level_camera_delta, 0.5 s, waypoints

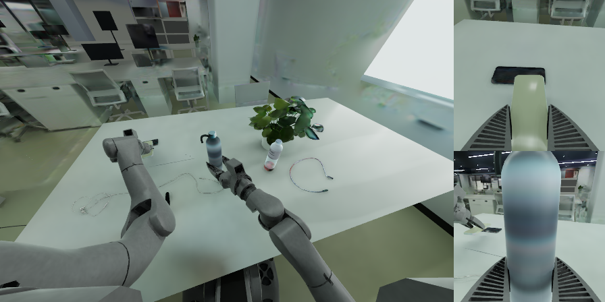R -57 474 397, -55 26 80, 83 0 56, 69. L -495 548 556, -31 67 68, 91 0 41, 58. Base. Camera 629, 0 71 70, 100 0 0

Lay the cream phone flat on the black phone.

R478500507500496500459 L480498508501496500459
